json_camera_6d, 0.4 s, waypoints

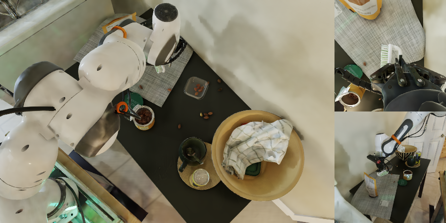R -1 -221 1147, 0 19 98, 88 -46 9, 15. Camera 1104, 0 -30 -95
{"arm": {"position": [-0.001, -0.221, 1.147], "rotation": [-0.470, -0.867, 0.167, 0.883, -0.461, 0.091], "gripper": 0.015}}

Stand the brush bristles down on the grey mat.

{"arm": {"position": [-0.019, -0.226, 1.134], "rotation": [-0.707, -0.706, -0.033, 0.707, -0.707, -0.011], "gripper": 0.000}}
